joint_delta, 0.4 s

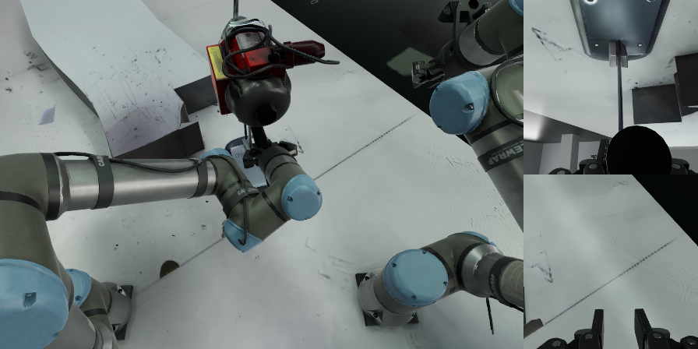R joints -72 -55 -111 -78 83 16, 380 -439 429, 49 1 -87, 0 -100 -2, 30. L joints -151 -103 -113 -30 145 118, 347 -65 259, 82 21 -54, -25 97 0, 38. Camera -177 -43 925, 55 -2 -84, -5 -100 -1

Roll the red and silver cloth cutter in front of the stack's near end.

R500500500500500500499 L498527464524490520491
